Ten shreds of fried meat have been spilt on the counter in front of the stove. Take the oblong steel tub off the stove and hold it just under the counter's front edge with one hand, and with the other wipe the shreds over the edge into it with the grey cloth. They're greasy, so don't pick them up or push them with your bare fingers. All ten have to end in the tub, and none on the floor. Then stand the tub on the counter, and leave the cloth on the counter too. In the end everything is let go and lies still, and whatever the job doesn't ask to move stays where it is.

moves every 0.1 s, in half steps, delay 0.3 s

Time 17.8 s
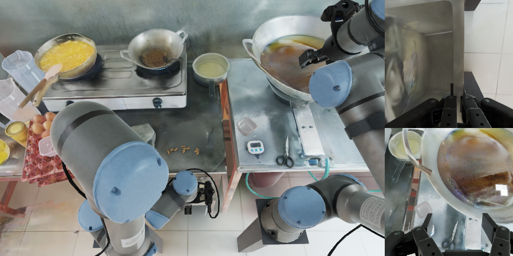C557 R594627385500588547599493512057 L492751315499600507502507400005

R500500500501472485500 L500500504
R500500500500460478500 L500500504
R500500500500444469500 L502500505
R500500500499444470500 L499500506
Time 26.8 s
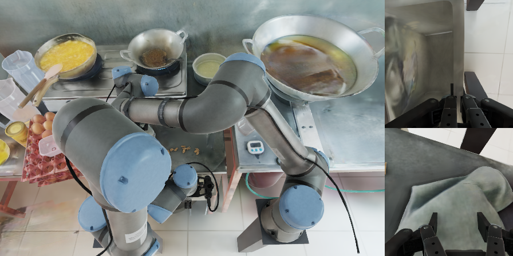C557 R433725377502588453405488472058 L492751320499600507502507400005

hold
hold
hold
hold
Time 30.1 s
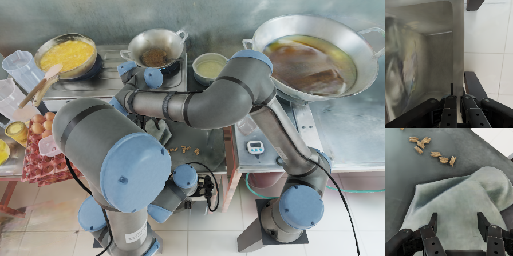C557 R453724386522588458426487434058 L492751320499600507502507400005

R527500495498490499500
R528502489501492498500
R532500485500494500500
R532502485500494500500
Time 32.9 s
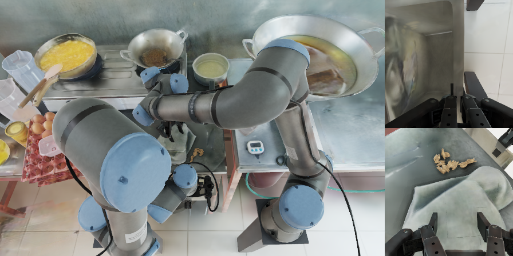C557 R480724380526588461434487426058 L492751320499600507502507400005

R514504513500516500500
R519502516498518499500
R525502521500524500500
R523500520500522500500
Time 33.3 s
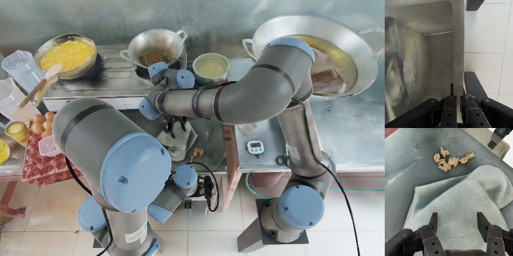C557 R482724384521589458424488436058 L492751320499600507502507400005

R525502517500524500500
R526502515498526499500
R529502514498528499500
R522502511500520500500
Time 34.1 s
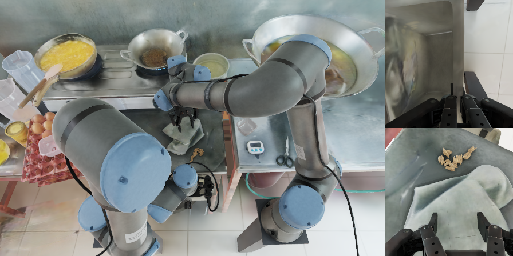C557 R491724390507589454409487461058 L492751320499600507502507400005

R530500502500530500500
R529502501500530500500
R529502501498530499500
R531502500498530499500
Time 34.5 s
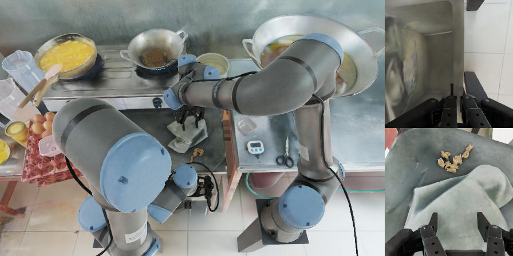C557 R496724391498589454403487479058 L492751320499600507502507400005

R531500500498530499500
R529502501500530500500
R529502501500530500500
R529502501500530500500
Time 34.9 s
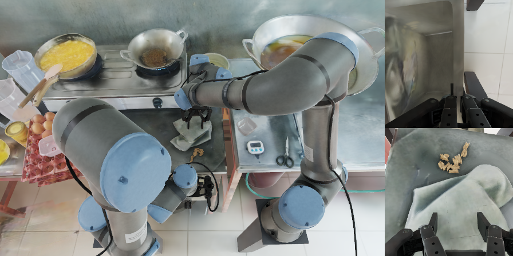C557 R502724391490588454401488498058 L492751320499600507502507400005

R525500490500526500500
R523502480500524500500
R522502473498524499500
R516502481498516499500
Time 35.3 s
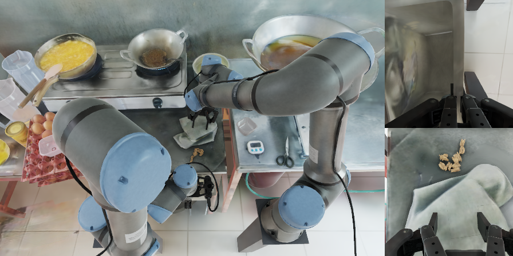C557 R506724391481589457402487516058 L492751320499600507502507400005

R508500479498508499500
R502500474
R500502464500504500500
R500502464
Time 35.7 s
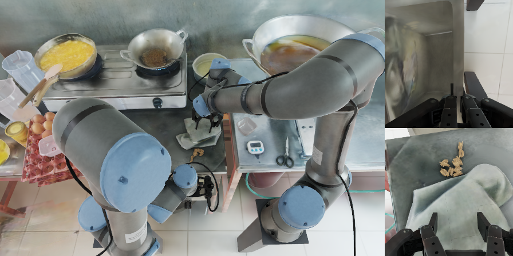C557 R509724388477588459404488527058 L492751320499600507502507400005

R500502469
R500502469
R499502466498502499500
R500502464
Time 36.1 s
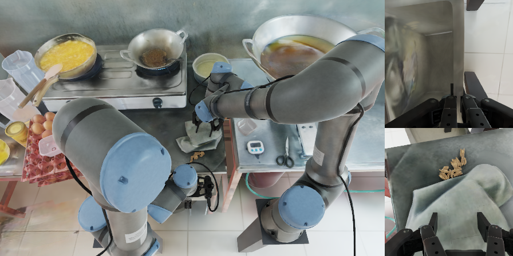C557 R509724382476589460405487528058 L492751320499600507502507400005

R500500464500504500500
R500500469
R500500469
R500502469
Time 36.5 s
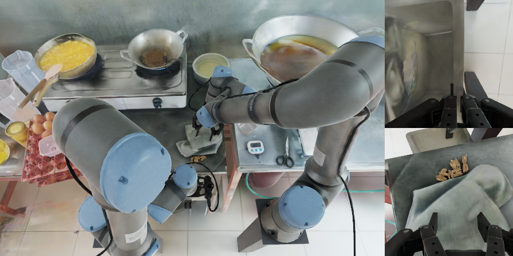C557 R509724376476588460405488529058 L492751320499600507502507400005

R500502464498502499500
R500502464
R500502469
R500502469500502500500
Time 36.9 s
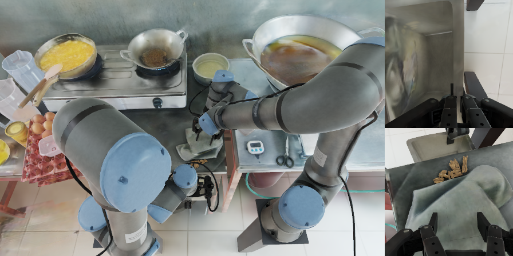C557 R509724371475589461406487530058 L492751320499600507502507400005

R498502468
R500502464
R500502464498502499500
R500502469
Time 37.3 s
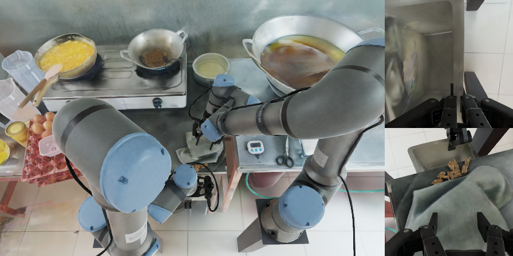C557 R509724365475589461406487532058 L492751320499600507502507400005

R500500469
R500500469500502500500
R500502464
R500502464
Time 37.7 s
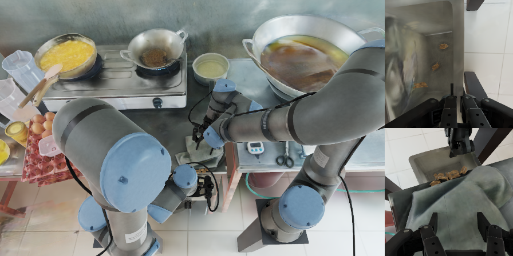C557 R509724360474588461406488533058 L492751320499600507502507400005

R500502469
R501500480
R502502492
R498502508
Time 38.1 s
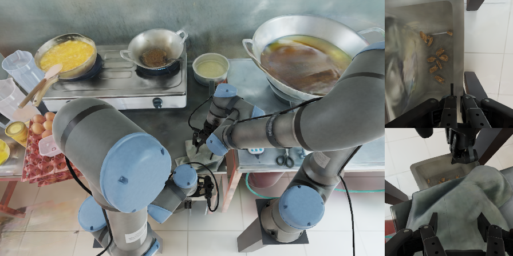C557 R509724354474588461407487534058 L492751320499600507502507400005

R495502520
R492502530
R492502530
R494504526
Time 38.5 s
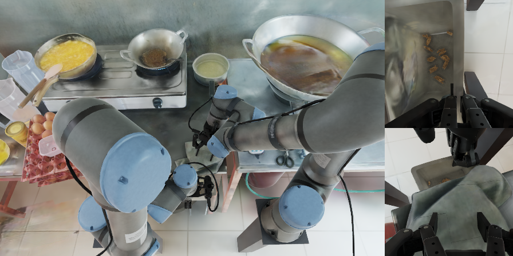C557 R508724355474588461407487534058 L492751320499600507502507400005

R493504528
R493504528
R491502531
R492502530
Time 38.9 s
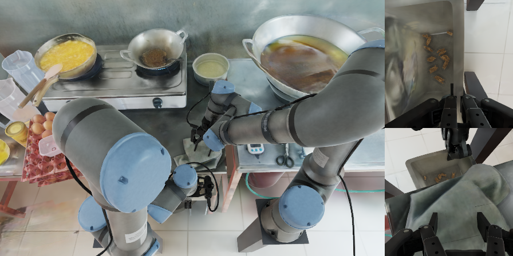C557 R507724360474588461407487534058 L492751320499600507502507400005

R494502526
R497490514
R502476505
R502442505
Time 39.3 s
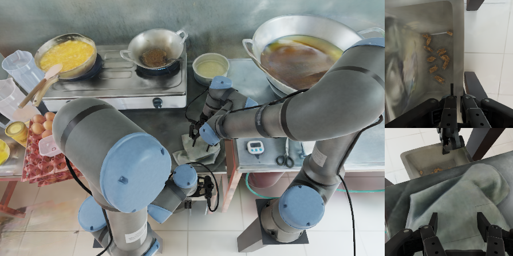C557 R505724366474588461407487534058 L492751320499600507502507400005

R500418509
R500392518
R501386525
R500380531
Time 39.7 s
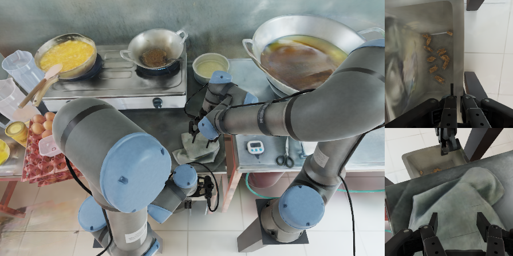C557 R505715368474588461407487534058 L492751320499600507502507400005

R500384531
R500404527
R502426523
R500464513
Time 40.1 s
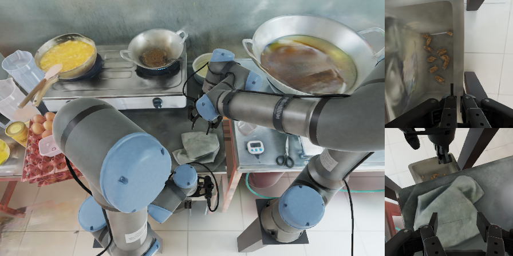C557 R505693373474588461407487534058 L492751320499600507502507400005

R500486504
hold
hold
L499500497
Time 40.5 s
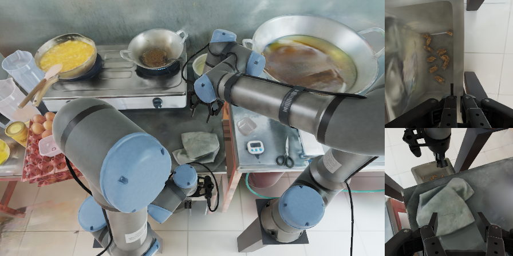C557 R505684376474588461407487534058 L492751320499600507502507400005

L500500496
L500496487
L501494480
L500476478
L499460479
L500428487
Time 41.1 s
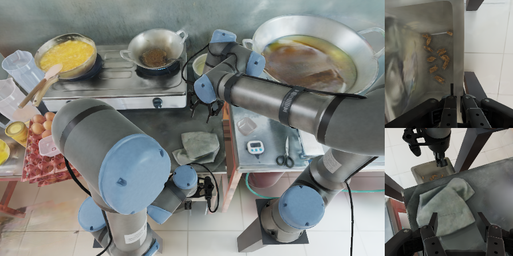C557 R505684376474588461407487534058 L492750318500600507502507400005

L502410492
L503392499
L501388498
L498384504
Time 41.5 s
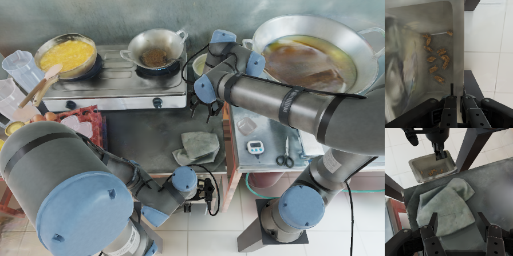C557 R505684375474588461407488534058 L491740315499600507502507400005

L497384505
L493386514
L489388517
L489398519
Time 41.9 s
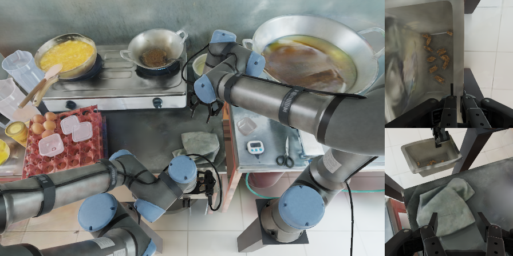C557 R505684375474588461407488534058 L491719315499600507502507400005

L489408517
L491436513
L493456510
L497482505
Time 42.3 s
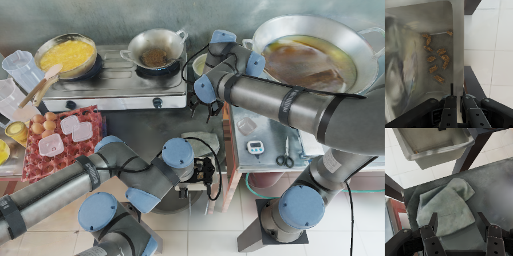C557 R505684375474588461407488534058 L489700317499600507502507400005

L500490504
hold
hold
L497502505
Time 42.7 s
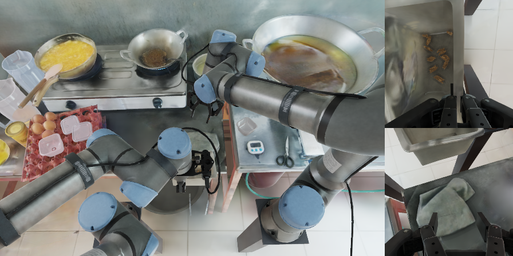C557 R505684375474588461407488534058 L488695318499600507502507400005

L491504518
L485510535498500499495
L475514552497500496495
L463520567
L451522578498500495495
L441524585
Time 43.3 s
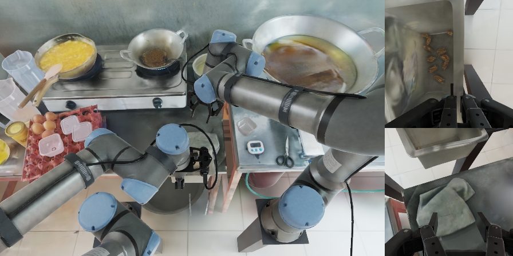C557 R505684375474588461407488534058 L486696324500600506501506400005

L429526586498500495495
L418526585501500494495
L409526580504500493495
L404524573505500494495
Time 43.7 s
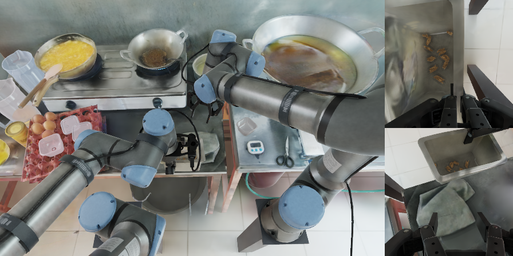C557 R505684375474588461407488534058 L476700339503600506501506400005

L401524565504500495495
L402522555506500496495
L407522544506502496495
L415518532507500499495
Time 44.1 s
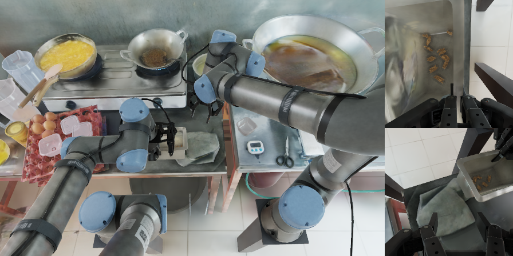C557 R505684375474588461407488534058 L459705352507599508502508400005

L428514525
L446512516504500500495
L467508508
L486504502
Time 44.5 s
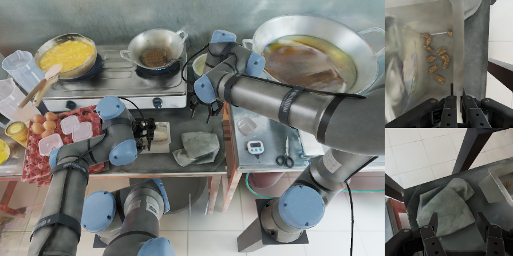C557 R505684375474588461407488534058 L443708359508599512501512401005

hold
hold
hold
hold
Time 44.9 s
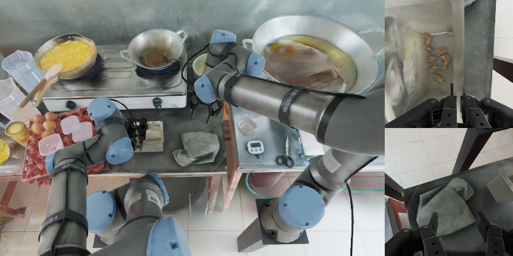C557 R505684375474588461407488534058 L439709360508599513501513401005

L500510500
L500520500
L500526500
L500524500
L500520500
L500518500
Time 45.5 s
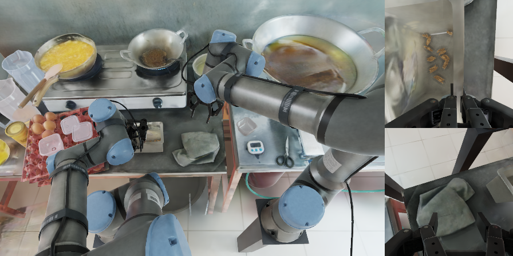C557 R505684375474588461407488534058 L439711360508599513501513401005

L500514500
L500512500
L500506500500500500535
L500502500500500500535
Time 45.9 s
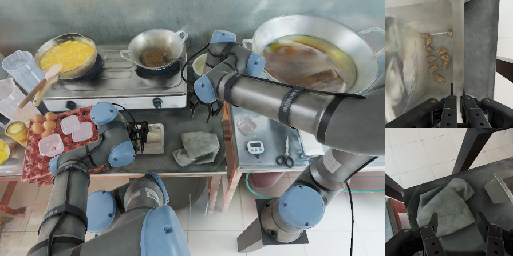C557 R505684375474588461407488534058 L439715360508599513501513401005

L500500500500500500534
L500500500500500500523
L500500500500500500511
hold
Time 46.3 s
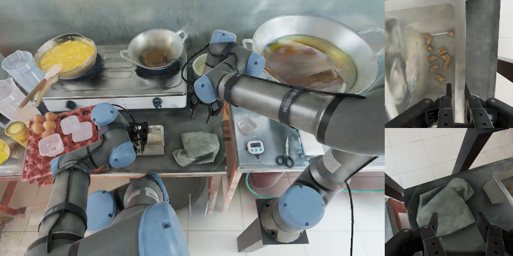C557 R505684375474588461407488534058 L439715360508599513501513401028

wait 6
L500494500
L500488500
L500474500
L500462500
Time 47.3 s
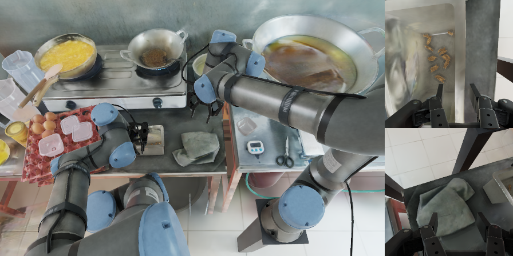C557 R505684375474588461407488534058 L439715360508599513501513401040

L499444502
L497432501
L493418501
L491408500
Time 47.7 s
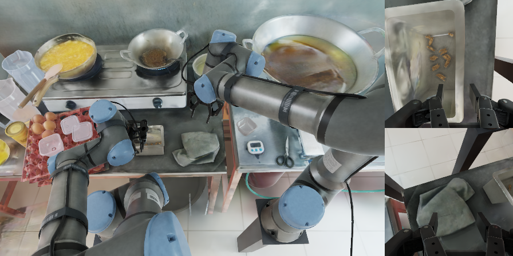C557 R505684375474588461407488534058 L439709360509599513501513401040

L488408501
L490412502
L491438500
L496456500
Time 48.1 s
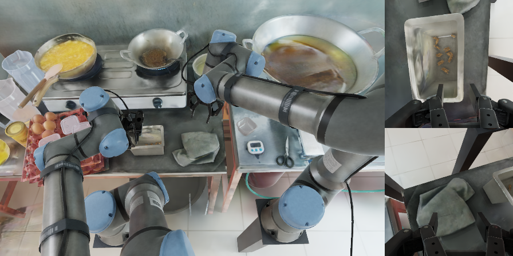C557 R505684375474588461407488534058 L438693360508599513501513401040

L498482499
L499490502
hold
hold
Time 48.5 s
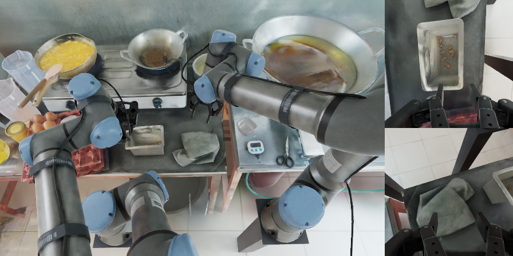C557 R505684375474588461407488534058 L437684360508599513501513401040

hold
hold
hold
hold
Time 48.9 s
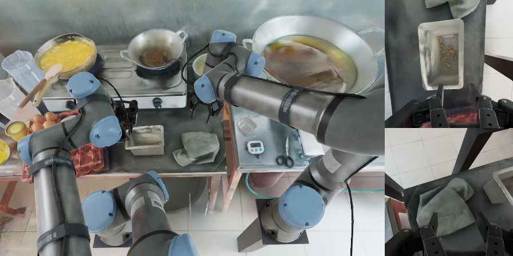C557 R505684375474588461407488534058 L437684360508599513501513401040

hold
hold
hold
hold
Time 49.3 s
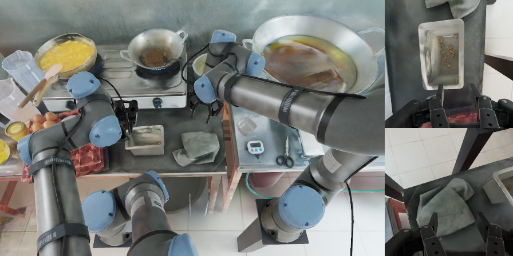C557 R505684375474588461407488534058 L437684360508599513501513401040

hold
hold
hold
hold
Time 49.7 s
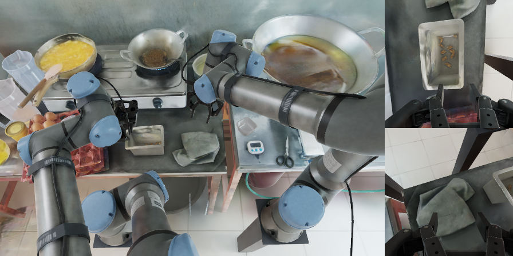C557 R505684375474588461407488534058 L437684360508599513501513401040

done
